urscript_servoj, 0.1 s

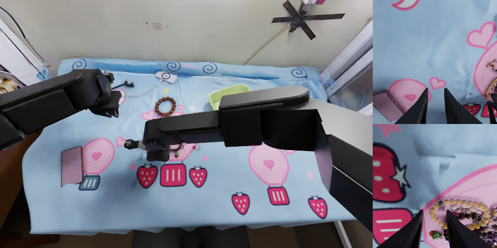R joints -52 -2 104 -71 -54 4 69, 422 113 18, 1 1 -100, 100 -1 1, 31. L joints 47 -45 -71 91 73 42 -72, 537 282 103, 0 -1 -100, 0 -100 1, 22. Torso joints 60. Base. Camera 220 25 599, 49 0 -87, 0 -100 0
servoj([-0.9087, -0.0428, 1.8131, -1.2452, -0.9342, 0.0668, 1.2021]) # right
rq_move(175) # right
servoj([0.8200, -0.7918, -1.2467, 1.5804, 1.2719, 0.7389, -1.2551]) # left
rq_move(199) # left
set_torso([0.060])
set_base([0.000, 0.000, 0.0000])

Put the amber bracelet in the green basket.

servoj([-0.9087, -0.0436, 1.8151, -1.2391, -0.9342, 0.0696, 1.1977]) # right
rq_move(176) # right
rq_move(200) # left
